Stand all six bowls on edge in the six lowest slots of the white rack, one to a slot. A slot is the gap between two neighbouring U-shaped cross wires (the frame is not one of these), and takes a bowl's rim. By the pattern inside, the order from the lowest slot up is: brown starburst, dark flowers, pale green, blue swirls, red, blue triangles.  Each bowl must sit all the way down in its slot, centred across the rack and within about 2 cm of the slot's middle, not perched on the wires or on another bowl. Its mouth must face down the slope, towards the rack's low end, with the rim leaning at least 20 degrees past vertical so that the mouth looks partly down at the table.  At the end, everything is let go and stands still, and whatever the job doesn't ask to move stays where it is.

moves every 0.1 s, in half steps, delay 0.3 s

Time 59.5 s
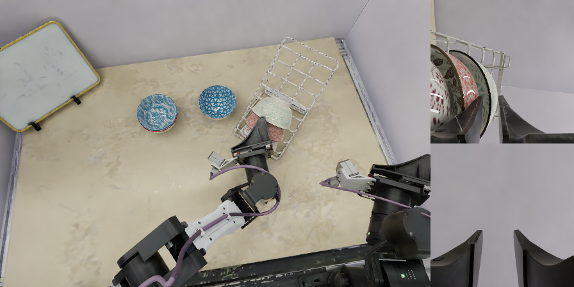C568 R606624293546510588476406523031 L527647327484497599477403493014

L436452505491522540500
L433452526492526544500
L433462541490530550500
L443478548491534554505
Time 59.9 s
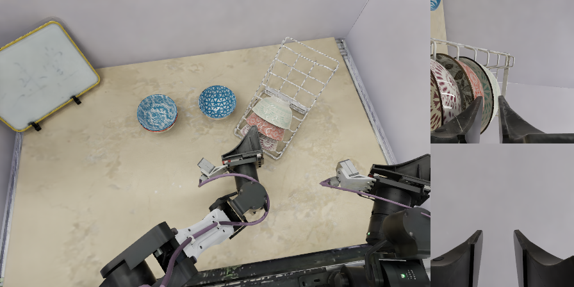C568 R606624293546510588476406523031 L520646323489499599487401498014

L450496548490538560505
L452500547488542561508
L453498544488542561505
L450492541490544560508
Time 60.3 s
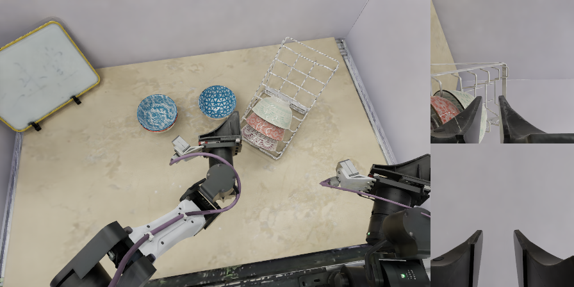C568 R606624293546510588476406523031 L508639331499500600505400500019

L448488538491544557505
L450486536492544556507
L449476539494544555500
L449464539497544553500
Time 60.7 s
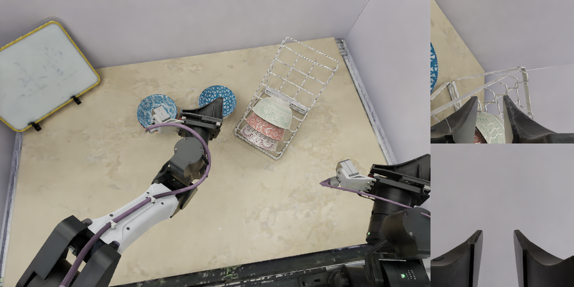C568 R606624293546510588476406523031 L498640340514507599531405502028

L450458536499544552500
L445458533499544552500
L441462530499546552500
L439472527497546553500
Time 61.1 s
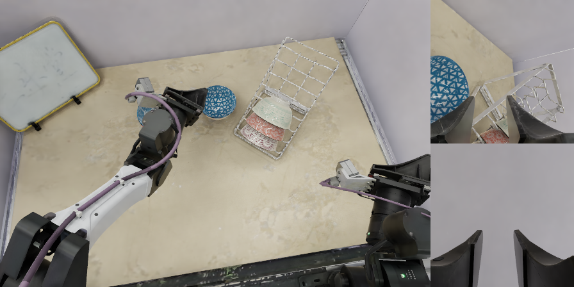C568 R606624293546510588476406523031 L487640348528516595552415499031

L436488527495544554500
L434512523493544553500
L433538522488544554500
L427556513485544556500
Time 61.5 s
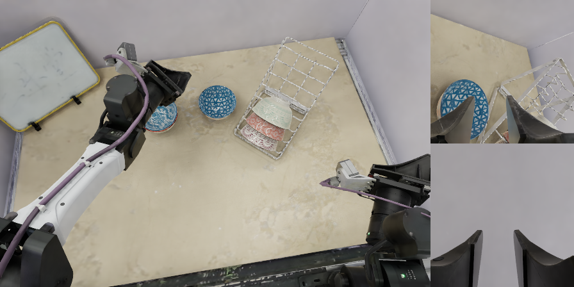C568 R606624293546510588476406523031 L477630356539520590568428486031

L422558507487542555500
L418558490490542553500
L418560479492540552500
L440552473493532539500
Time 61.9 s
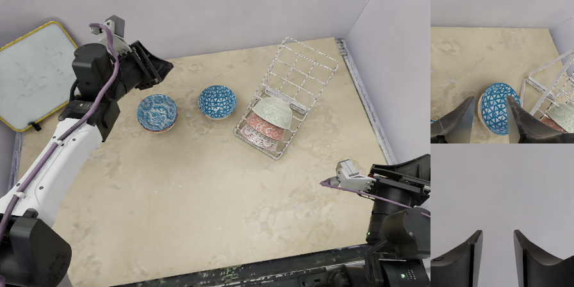C568 R606624293546510588476406523031 L465632362547533582580446475031

L448558470493530536500
L454558468495528532500
L457556469497526528500
L466544475497522521500
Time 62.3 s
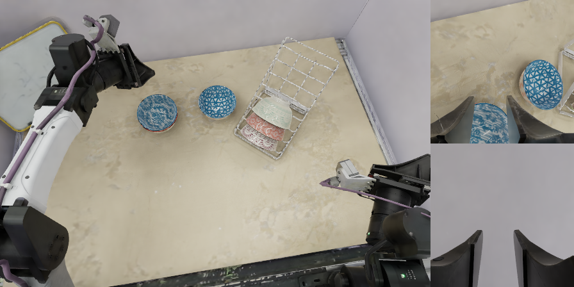C568 R606624293546510588476406523031 L453639361549545575586463465031

L471548479497516517500
L478554479495514513500
L484558477492512510500
L488554479493510507500
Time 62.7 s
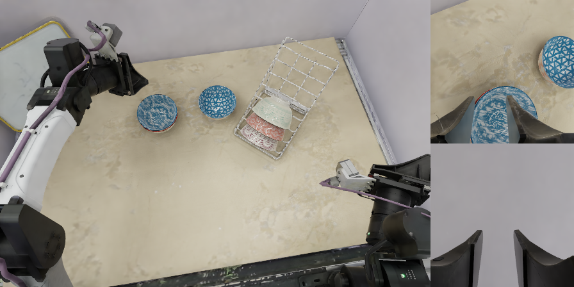C568 R606624293546510588476406523031 L449642359550549571586475456031

L488546482495508506500
L487540485493506504500
L487534487496506505500
L486530490498506504500
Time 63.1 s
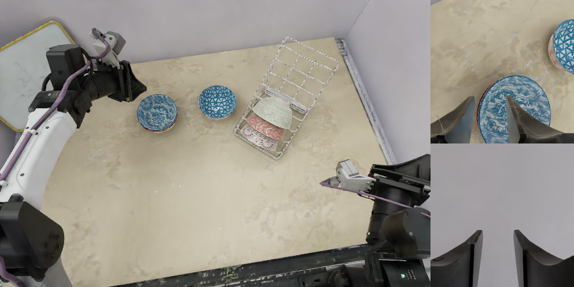C568 R606624293546510588476406523031 L448648357551553568586478453031

L486534490498506504500
L487528492
L489520495
L492516496
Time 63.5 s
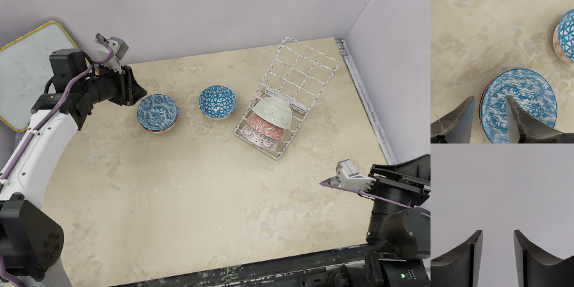C568 R606624293546510588476406523031 L447651356550555567585480452031

L492516496
L494516495
L493516493
L494516495
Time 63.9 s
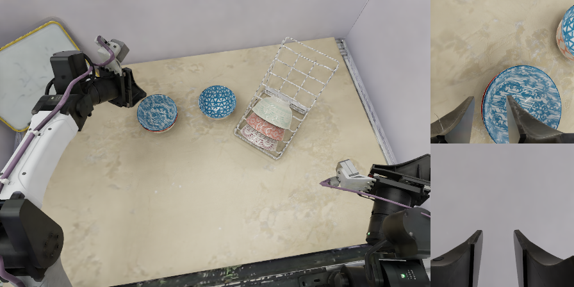C568 R606624293546510588476406523031 L447652356550555567585481451031

L497512495
L499506498
L503504498
hold
hold
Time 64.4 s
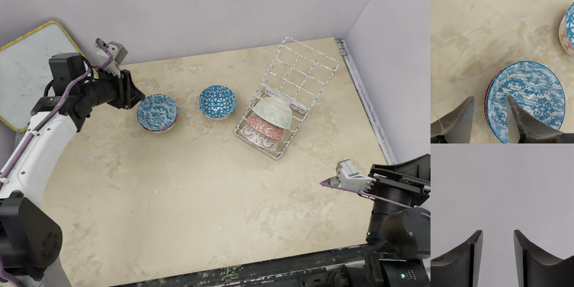C568 R606624293546510588476406523031 L445654355551555566585480451031

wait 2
L504516499503500501500
L506530498507500500500
L506536498508500502500
L502522503510500500500
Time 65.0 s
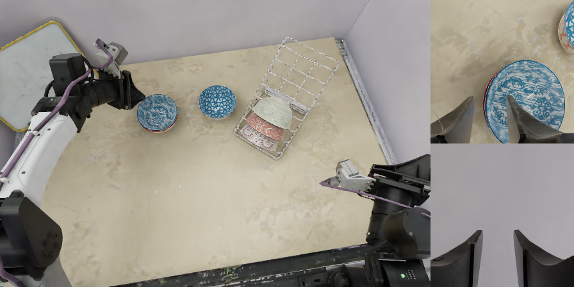C568 R606624293546510588476406523031 L446654355551555566585480450031

L502498513513500501500
L502492518513500501500
L502498511510500500500
L502506506
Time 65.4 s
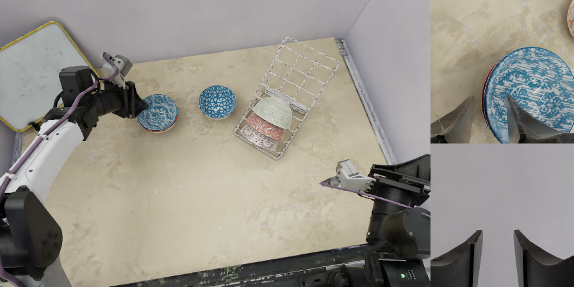C568 R606624293546510588476406523031 L446662353551555566585480450031

L502512503
L503512505
L503506505
L502502503
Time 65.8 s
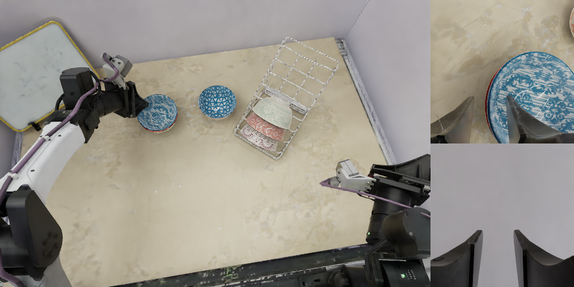C568 R606624293546510588476406523031 L446663354551553567585482450031

hold
L502496503
L502498503
L503498501
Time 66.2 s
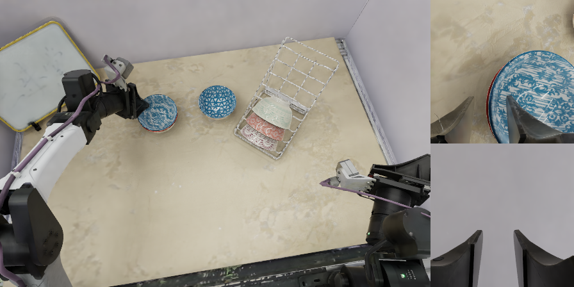C568 R606624293546510588476406523031 L446665355551553568585482450031

L503498501
L503498501500500500469
L503498501500500500469
L503500501498500501480
hold
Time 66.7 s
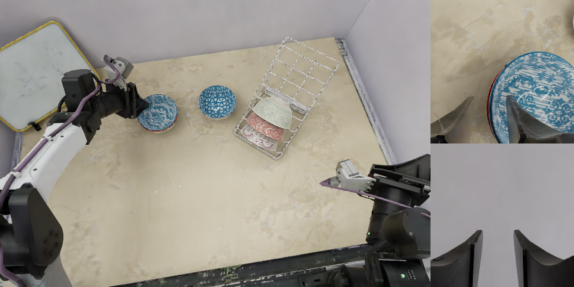C568 R606624293546510588476406523031 L446664355551552568585482450021

hold
hold
L497484499
L496468498
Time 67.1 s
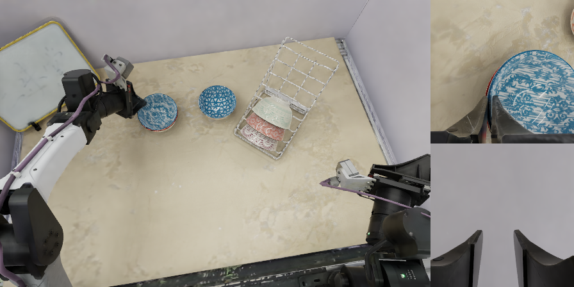C568 R606624293546510588476406523031 L446664355552552568584482449004

L496448498
L496428498
L498418501
L501408504508502497498
L502414506509502496498
L503422508512502497498
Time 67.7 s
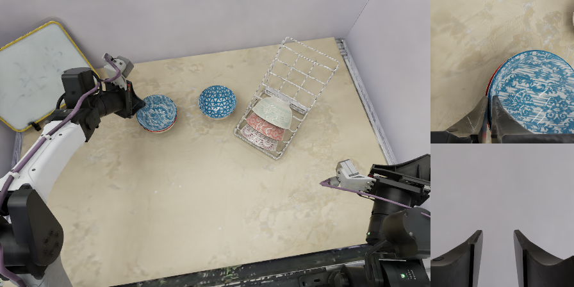C568 R606624293546510588476406523031 L445663354550557565585481451003

L503426508514502495498
L504426509515502497498
L503424512517502496498
L503424512517502496498
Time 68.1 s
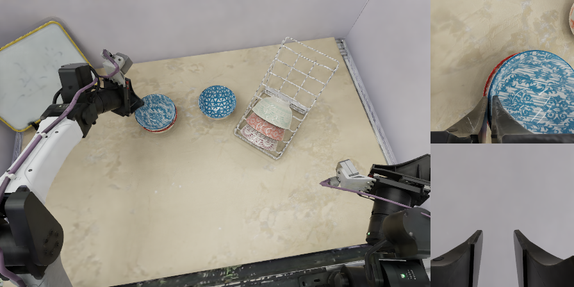C568 R606624293546510588476406523031 L445662353550558564585480451003

L503426512517502496498
L503434508515502497498
L503448505512502497498
L504470502507502496498
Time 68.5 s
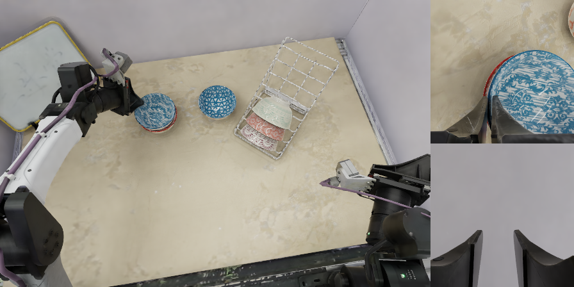C568 R606624293546510588476406523031 L445659354550557565585481451003

L503494501
L501512502
L499516503
L497516502
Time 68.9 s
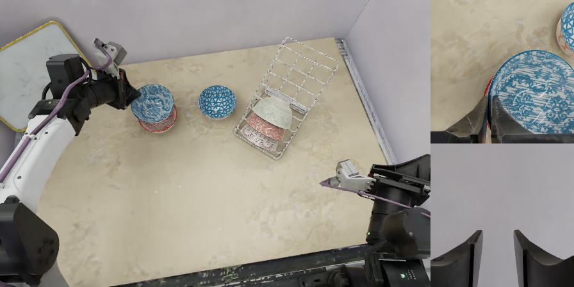C568 R606624293546510588476406523031 L446651354551553568584483449003

L499516503
L499516503
L500516500
L498518501
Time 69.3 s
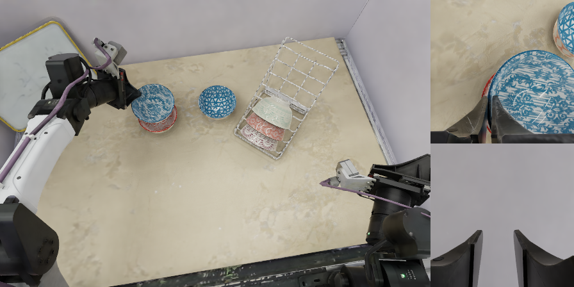C568 R606624293546510588476406523031 L446650354552552568584483448003

L499518498
L499518498
L499518498
L499480498
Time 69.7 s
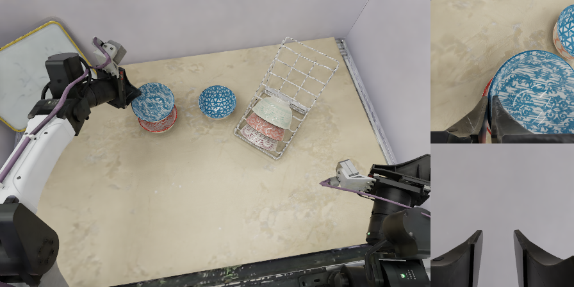C568 R606624293546510588476406523031 L446650355552551568584483449003

L502440499500500500498
L506396484504502499498
L511366471509502499498
L517352447509504499498
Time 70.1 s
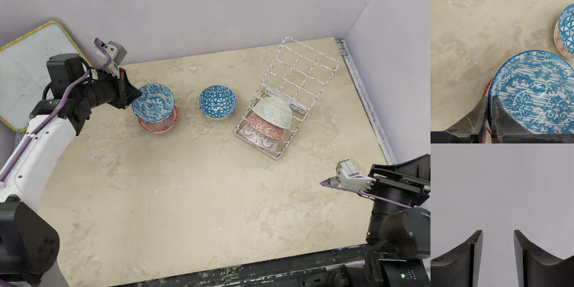C568 R606624293546510588476406523031 L446650355552552567584482449003

L516370448509504499498
L522344444515506497498
L536332442522510500498
L534366450517510500498
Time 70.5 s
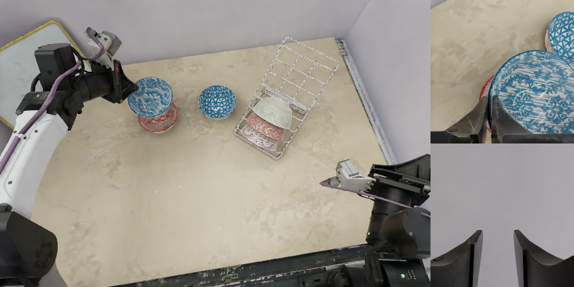C568 R606624293546510588476406523031 L446639353552551568584483449003

L547358444523512501498
L559362445531518506498
L570360443538522510498
L578368452547526516498
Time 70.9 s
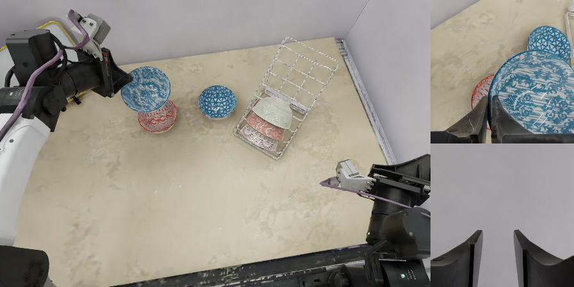C568 R606624293546510588476406523031 L450622348555545571582486445003

L581380459554528519498
L579402473558530521498
L573422482559528523498
L571440488557526524498
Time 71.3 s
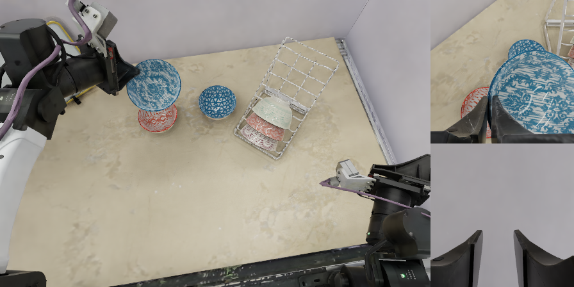C568 R606624293546510588476406523031 L461609343561537570576497435003

L571446491559526523498
L571442491562526523498
L571434491565526521498
L570432489568526522498
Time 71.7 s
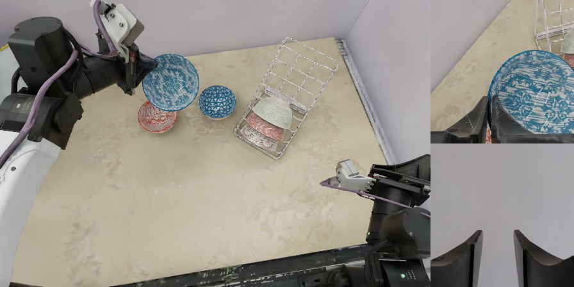C568 R606624293546510588476406523031 L473604342568528567565517426003

L570434489567526520498
L571442488567524520498
L571446491567524520498
L572456492567524520498
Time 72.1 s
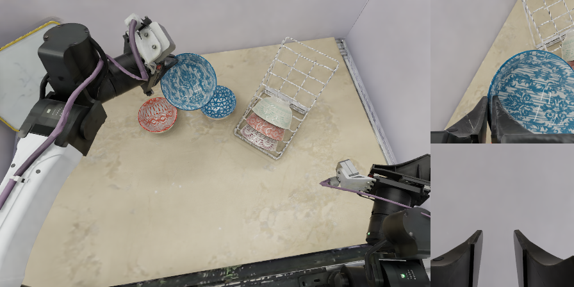C568 R606624293546510588476406523031 L484601342576519562552539424003

L573462494565524521498
L574474498562522521498
L575486500561520522498
L575484500561520519498
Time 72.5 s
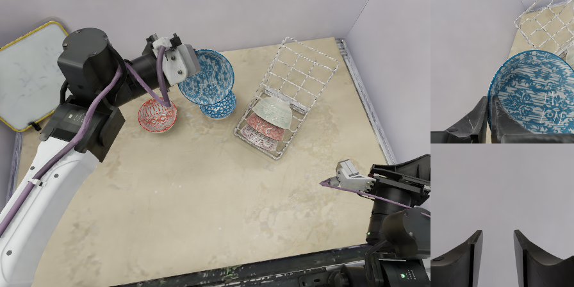C568 R606624293546510588476406523031 L495595339583509555539562432003

L574474498564520519498
L572464495567522517498
L573452494571522515498
L573446489572522514498
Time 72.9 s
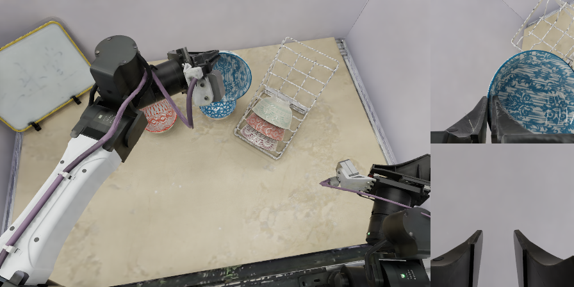C568 R606624293546510588476406523031 L506599339589507546524577441003

L573446487573522511498
L574452484573522511498
L575458483573522511498
L576470484571520512498
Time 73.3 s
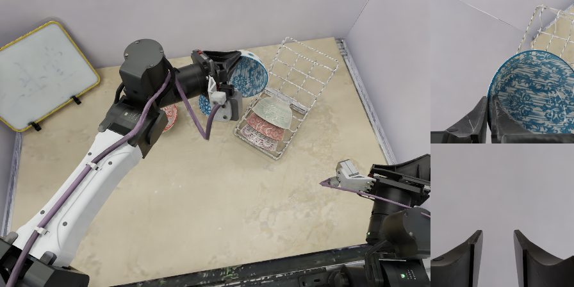C568 R606624293546510588476406523031 L517599339594504535511590458003

L577478482571520512498
L576488480568520512498
L570496479562518509498
L554494483551514507498
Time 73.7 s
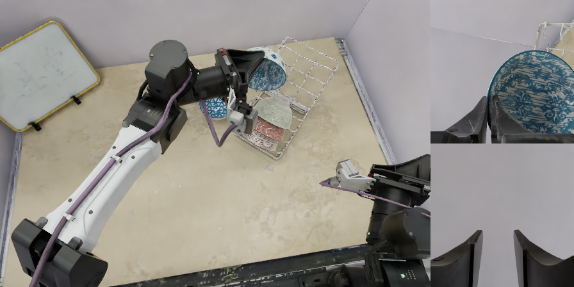C568 R606624293546510588476406523031 L528600337597503523502598481003

L543494485543510507498
L535488488539508505498
L532486490537506504498
L529488490531504503498
